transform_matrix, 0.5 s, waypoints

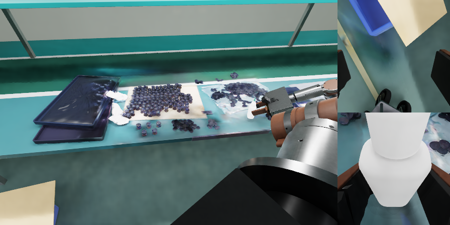R 364 -726 60, 61 49 -63, 63 -78 0, 37. L 563 459 -34, 24 2 -97, 64 -76 15, 72. Base. Head -35 43. Camera 138 -45 582, 59 -43 -68, -58 -81 0
right matrix: 0.486 0.629 0.607 0.364 0.395 -0.777 0.489 -0.726 0.779 0.002 -0.627 0.060; gripper: 0.037
left matrix: 0.732 0.638 0.239 0.563 0.654 -0.756 0.015 0.459 0.190 0.145 -0.971 -0.034; gripper: 0.072
base: 0.000 0.000 0.000
head: -0.618 0.750

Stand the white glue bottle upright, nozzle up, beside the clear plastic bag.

right matrix: 0.379 0.659 0.650 0.363 0.334 -0.752 0.568 -0.728 0.863 0.002 -0.505 0.060; gripper: 0.026
left matrix: 0.731 0.639 0.238 0.563 0.655 -0.755 0.016 0.459 0.190 0.145 -0.971 -0.034
head: -0.616 0.750
